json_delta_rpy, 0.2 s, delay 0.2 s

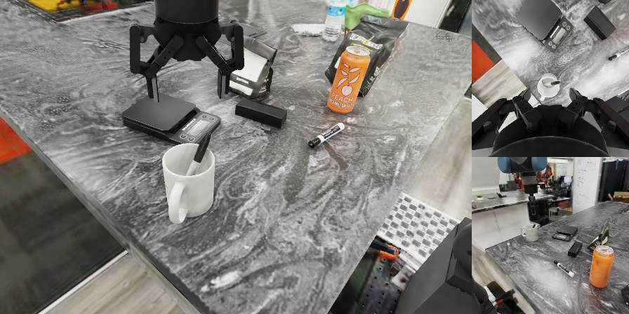R 483 170 195, 1 1 -100, -64 -77 -1, 85. Camera 207 454 416, 42 -64 -65, -80 -59 6

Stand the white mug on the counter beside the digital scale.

{"arm": {"position": {"x": -0.6, "y": -0.9, "z": 0.3}}}
